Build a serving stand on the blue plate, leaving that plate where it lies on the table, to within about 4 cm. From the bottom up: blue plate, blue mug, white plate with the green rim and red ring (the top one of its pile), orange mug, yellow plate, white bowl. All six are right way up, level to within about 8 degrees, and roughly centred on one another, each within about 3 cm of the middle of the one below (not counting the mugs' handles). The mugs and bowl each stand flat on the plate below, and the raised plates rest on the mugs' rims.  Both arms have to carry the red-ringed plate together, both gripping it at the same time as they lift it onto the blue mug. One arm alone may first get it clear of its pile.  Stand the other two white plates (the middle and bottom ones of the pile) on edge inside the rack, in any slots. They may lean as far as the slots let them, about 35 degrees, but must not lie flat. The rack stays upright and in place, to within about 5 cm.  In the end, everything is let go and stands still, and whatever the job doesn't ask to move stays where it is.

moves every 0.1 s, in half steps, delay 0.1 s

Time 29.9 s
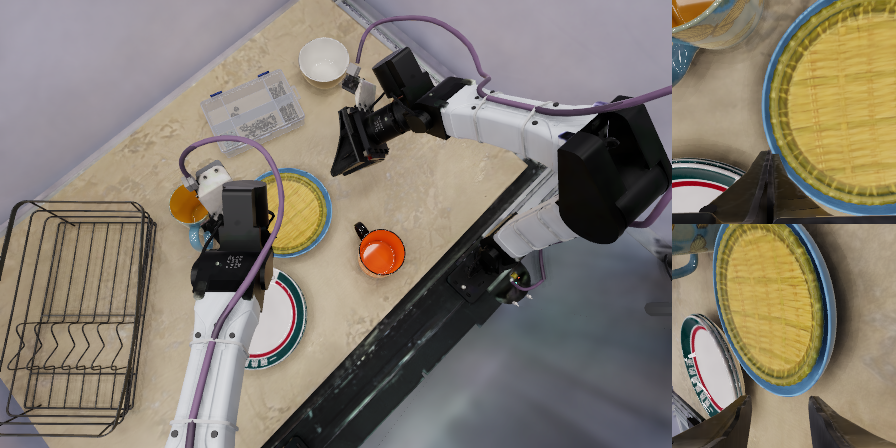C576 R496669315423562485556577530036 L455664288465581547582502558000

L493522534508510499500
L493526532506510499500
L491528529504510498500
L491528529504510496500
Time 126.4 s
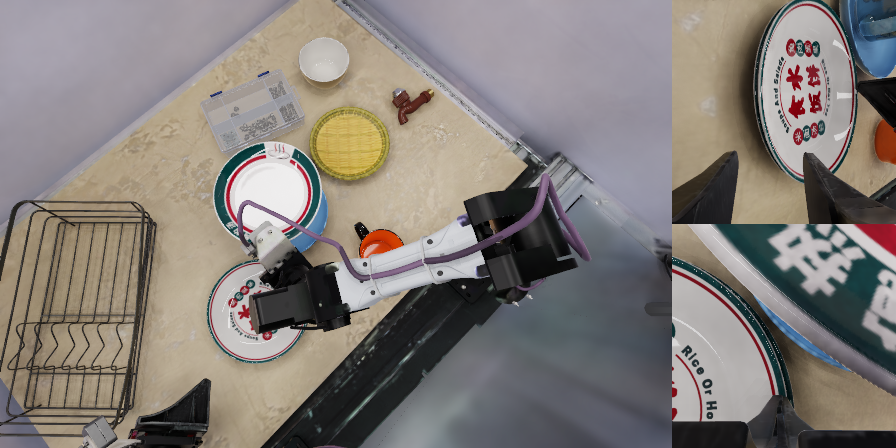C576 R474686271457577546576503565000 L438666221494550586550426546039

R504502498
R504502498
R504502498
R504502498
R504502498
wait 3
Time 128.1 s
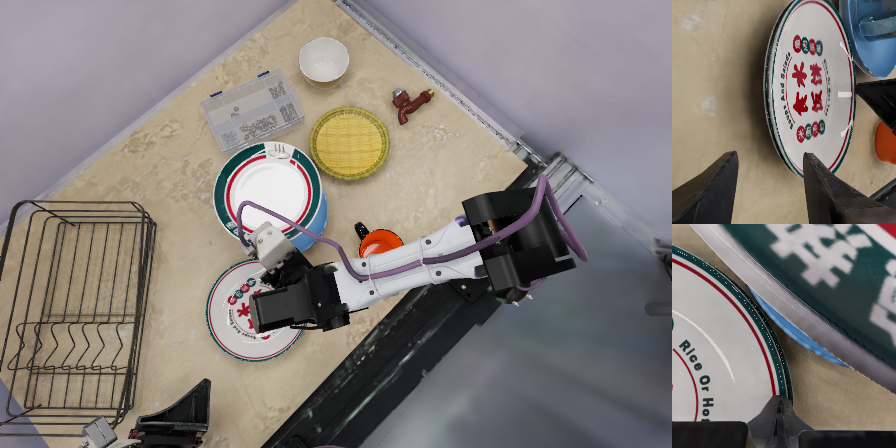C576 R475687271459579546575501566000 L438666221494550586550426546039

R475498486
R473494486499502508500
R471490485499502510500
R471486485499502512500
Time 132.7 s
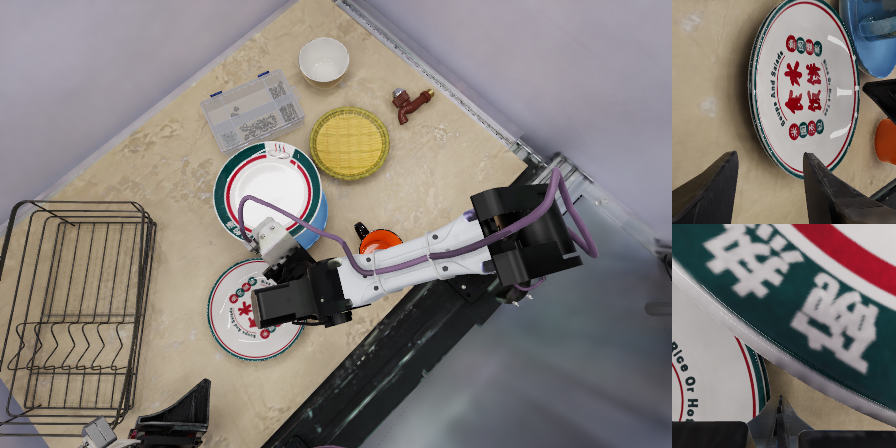C576 R476685273460578547576500565000 L438666221494550586550426546039

R492506495
R494506496
R498506496
R500504496
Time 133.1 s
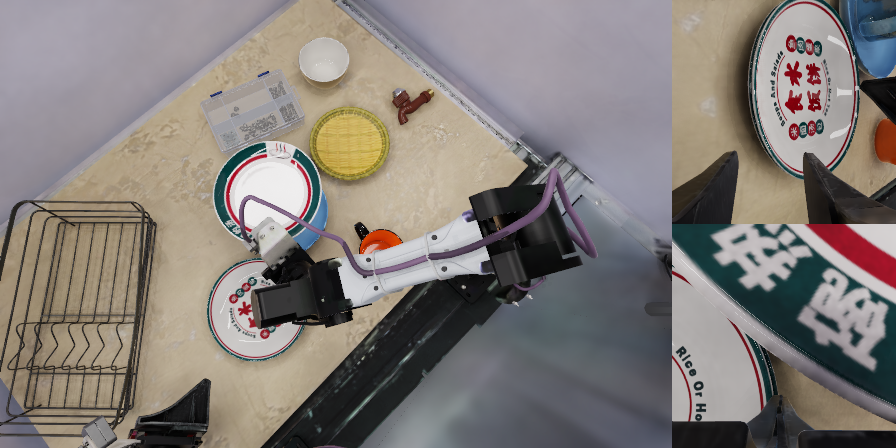C576 R475685273458578547576502565000 L438666221494550586550426546039

R500504496
R500502496
R500502496
R500502496
R500502496
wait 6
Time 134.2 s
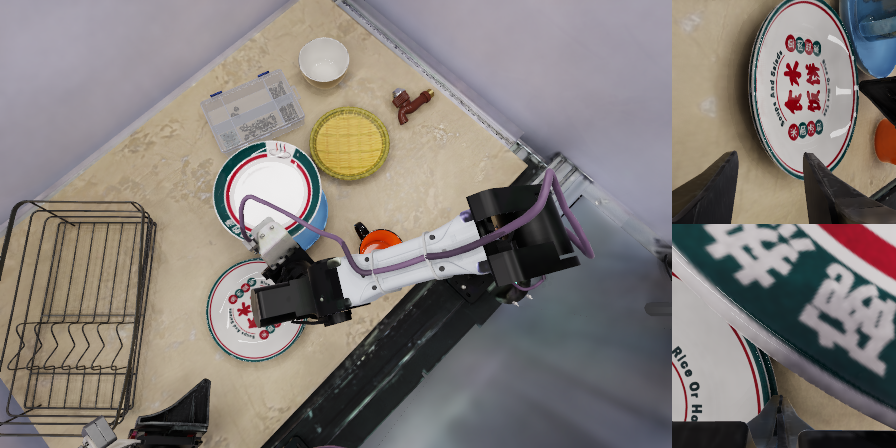C576 R475686273458578546576502565000 L438666221494550586550426546039

hold
R494498496
R491498491
R487502489
R483504487
R483504488
R483504485
R482504480
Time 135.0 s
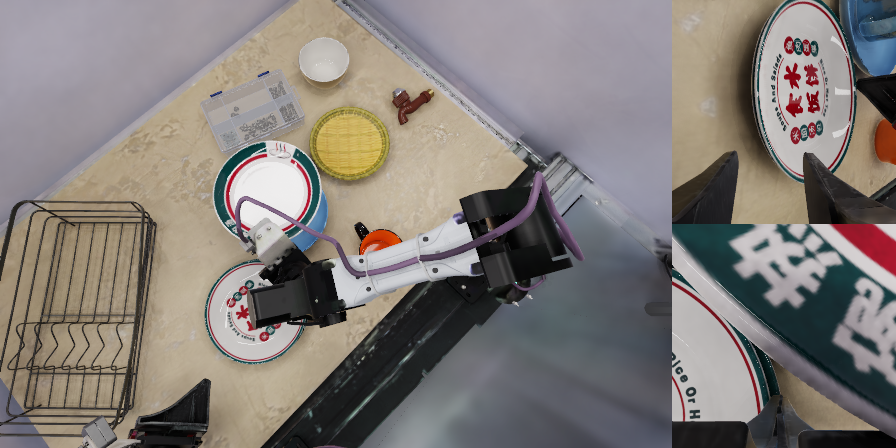C576 R474687272459578547576501565000 L438666221494550586550426546039

R484504481
R486504481
R489502483
R491502483
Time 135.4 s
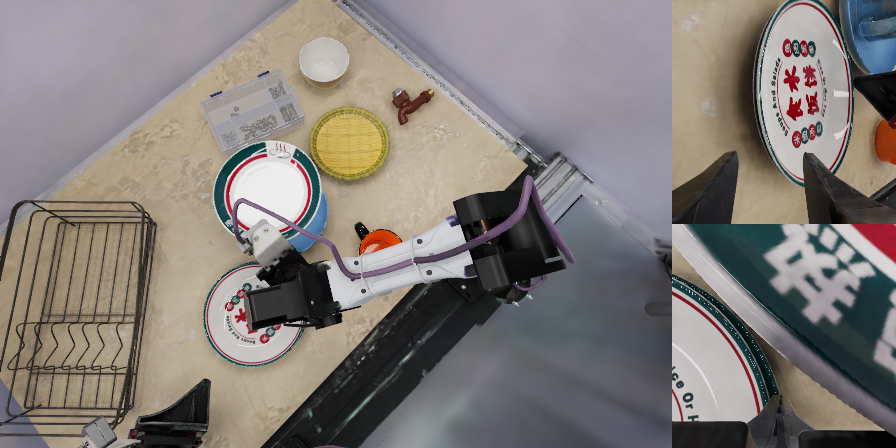C576 R473687272460578547577501564000 L438666221494550586550426546039

R491502483
R491502483
R491502483
R493500487
R495500494
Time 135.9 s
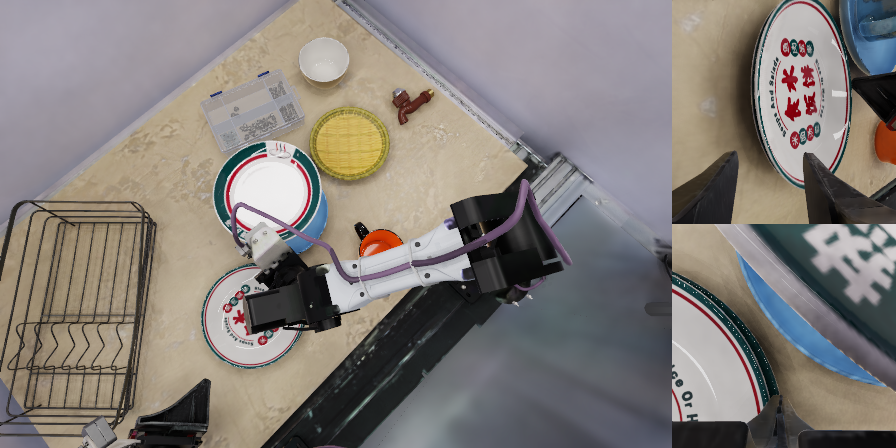C576 R472687271459578548577501564000 L438666221494550586550426546039

hold
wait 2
R498486498
R500474498
R501468494
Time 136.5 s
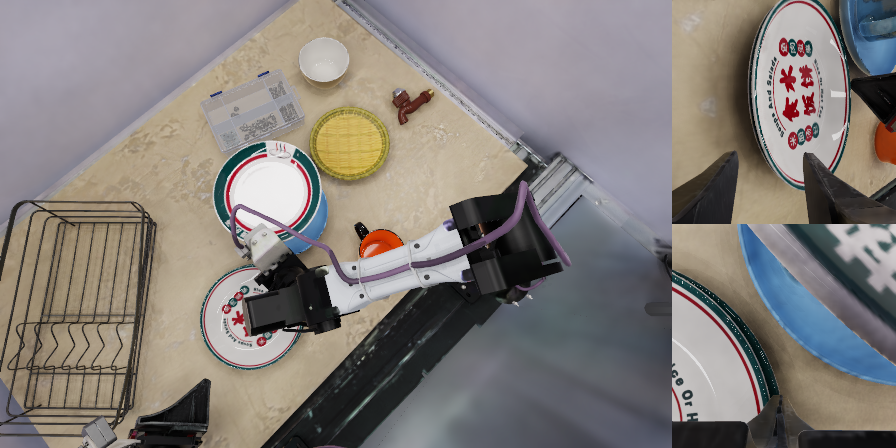C576 R472687270459578547576502564000 L438666221494550586550426546039

R504466494
R507472491
R505476490
R504476498
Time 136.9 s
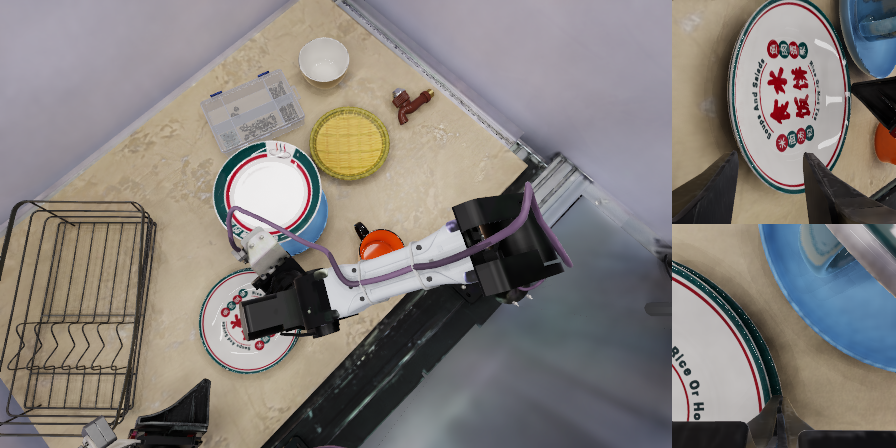C576 R471686267458579544575503566000 L438666221494550586550426546039

R501478506506502503500
R505482516508504501500
R506482523510504501500
R506482525510504501500
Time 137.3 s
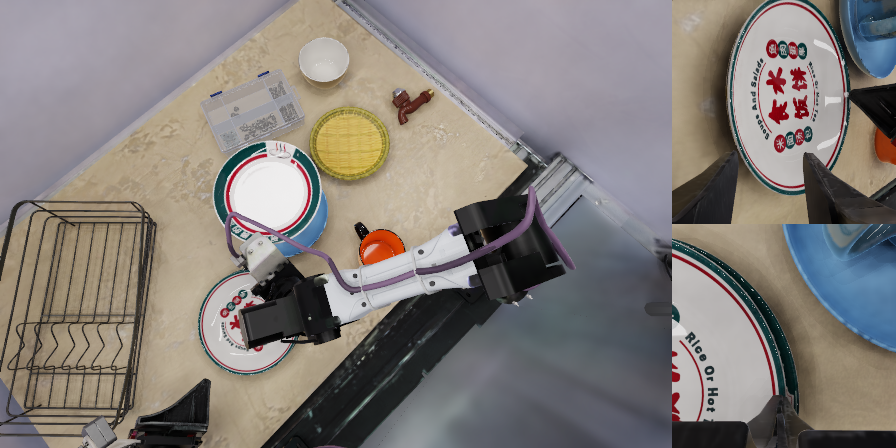C576 R471685264457580542575505566000 L438666221494550586550426546039

R506482525510504501500
R506482525510504501500
R506482525510504501500
R504484520508504501500
R503484514506502501500
R499484508
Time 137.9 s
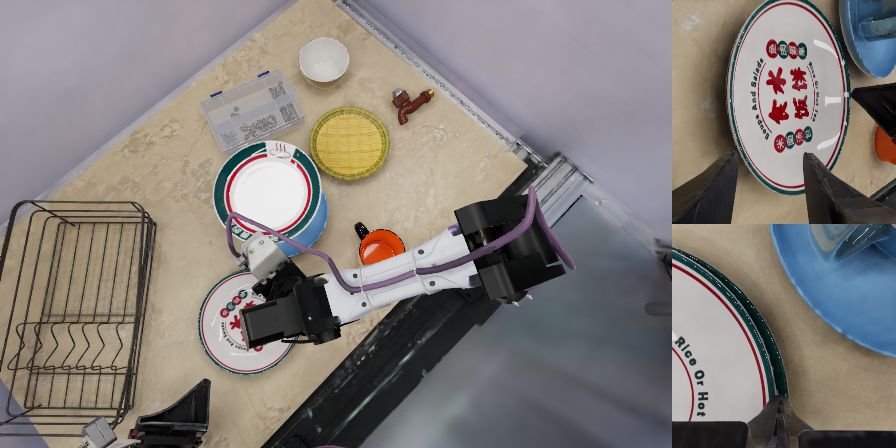C576 R472685266459579545575502566000 L438666221494550586550426546039

R498486504
R496490502
R496496500
hold
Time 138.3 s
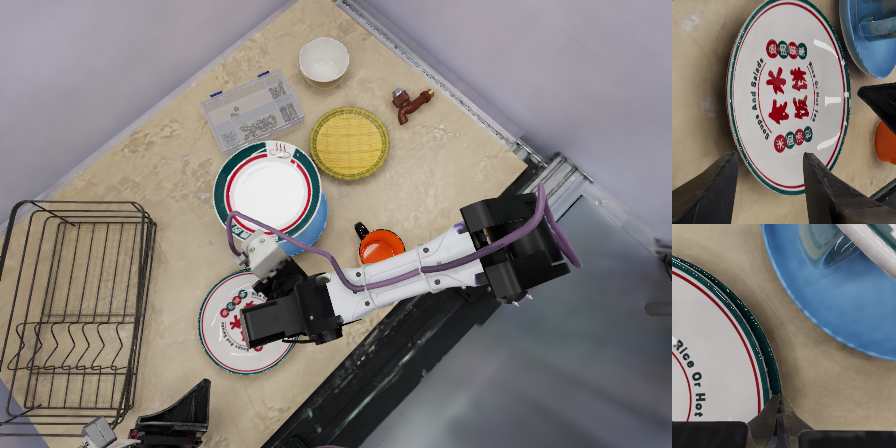C576 R472683267458578546576502565000 L438666221494550586550426546039

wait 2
R494502497
R490502495
R491508493
R496520496
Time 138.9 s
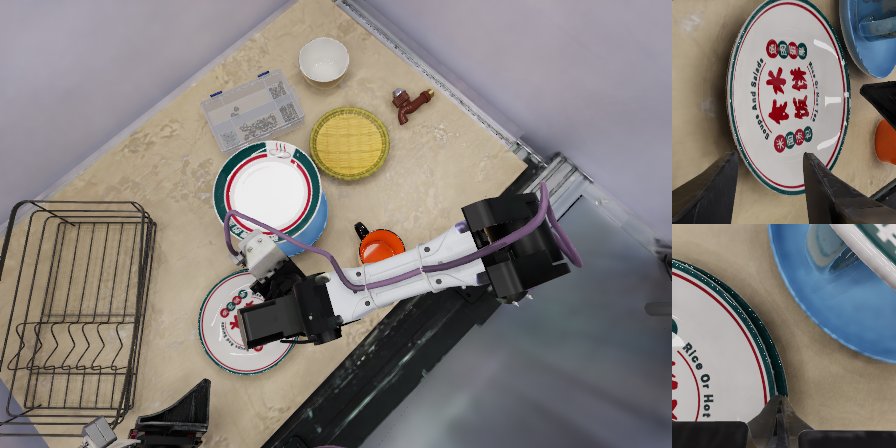C576 R470681266457578546575503566000 L438666221494550586550426546039

R504534498
R504540498
R504540498
R506540499
R506540499
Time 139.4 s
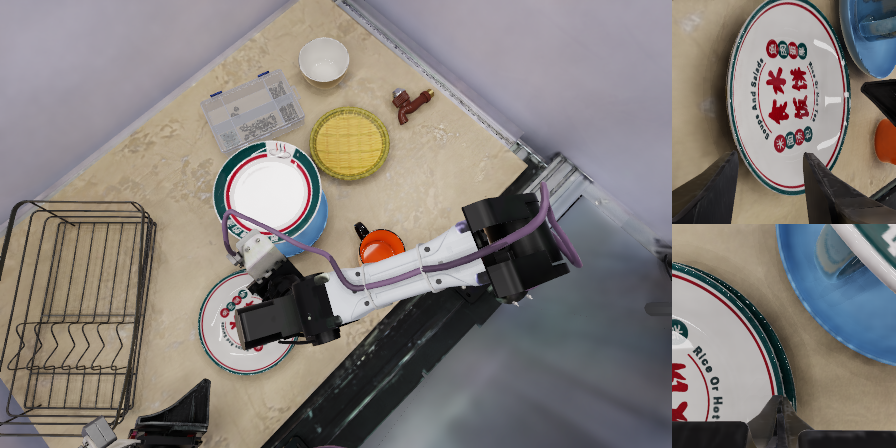C576 R469681266456577546575504566000 L438666221494550586550426546039

R508538499
R508538499
R508538499
R510536499
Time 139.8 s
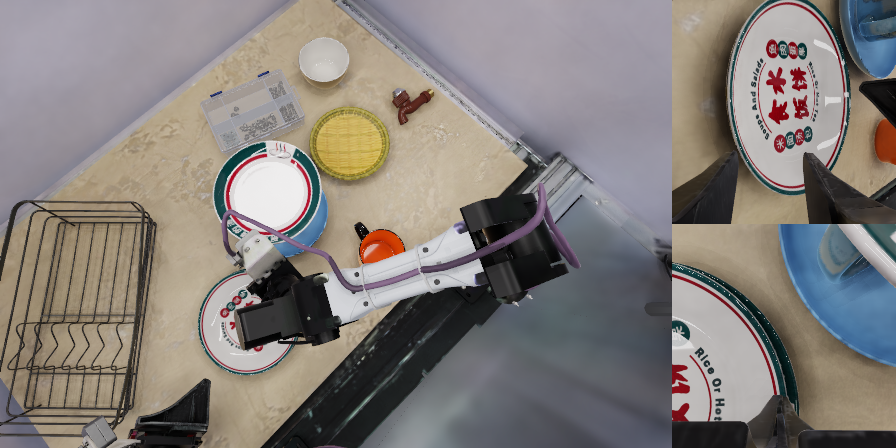C576 R469682266456577546575505566000 L438666221494550586550426546039

R510526499
R504510498
hold
hold
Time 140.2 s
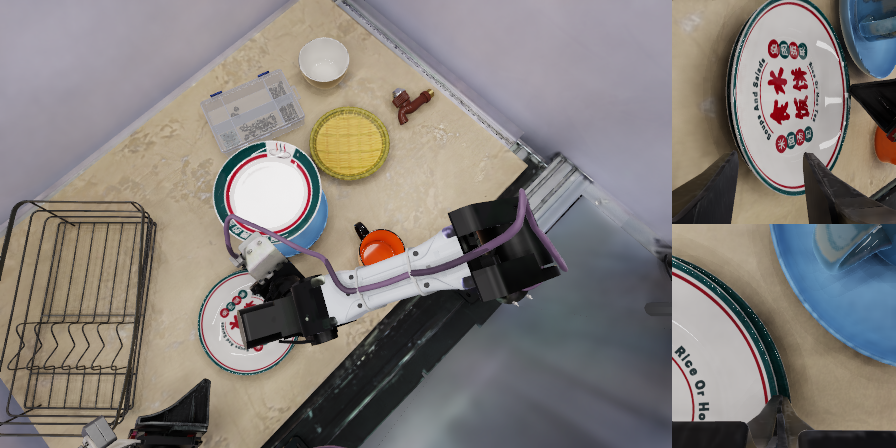C576 R470686266458578546576502565000 L438666221494550586550426546039

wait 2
R498502496
R495504492
R491506489
R487506487
R483508487
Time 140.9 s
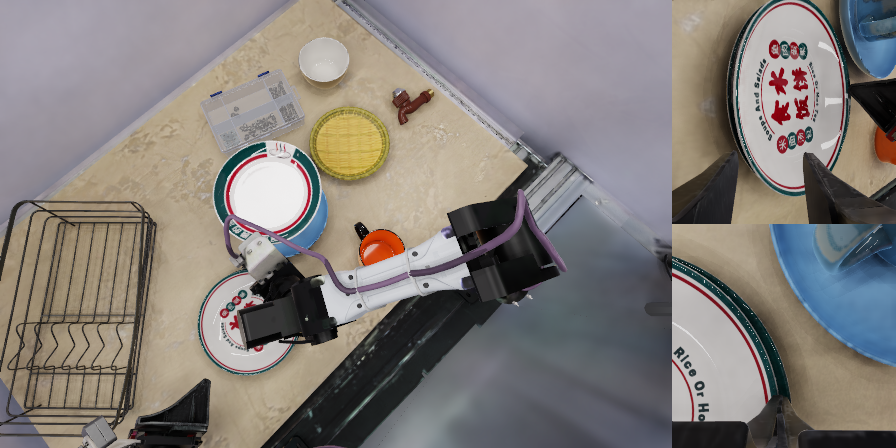C576 R470686267458578547576502565000 L438666221494550586550426546039

R481508482
R485506483
R491504483
R493502485
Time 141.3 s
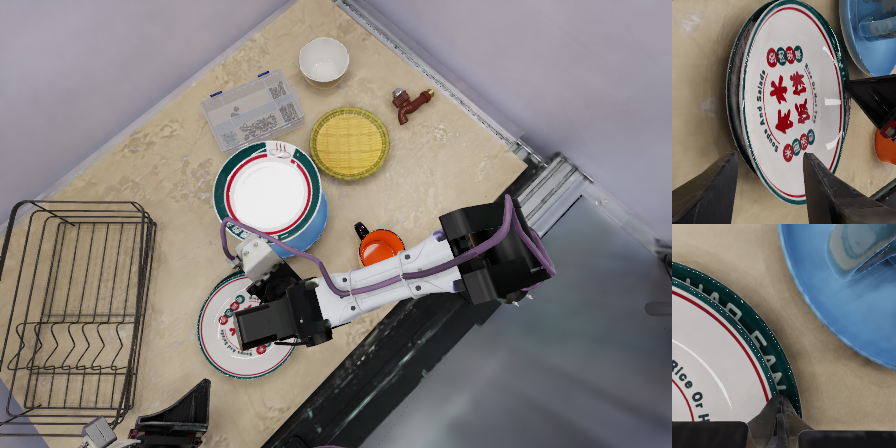C576 R468687266458577547576502565000 L438666221494550586550426546039

R495502486
R495502486
R495502486
R495502486
